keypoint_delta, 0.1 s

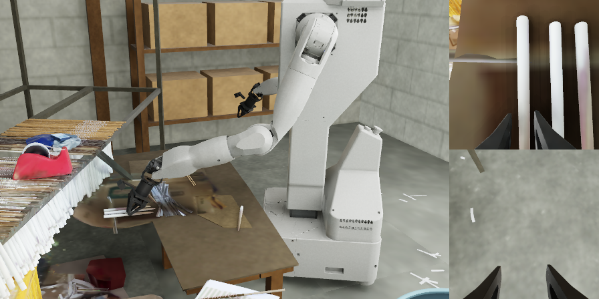R 97 765 2708, -49 81 33, 57 0 82, 41. L -383 877 1671, -54 83 -17, -31 0 95, 20. Base. Camera 900, 0 34 94, 100 0 0

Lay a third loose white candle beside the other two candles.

R500500500497500496502500504 L499496500498499502501499493 B500500500
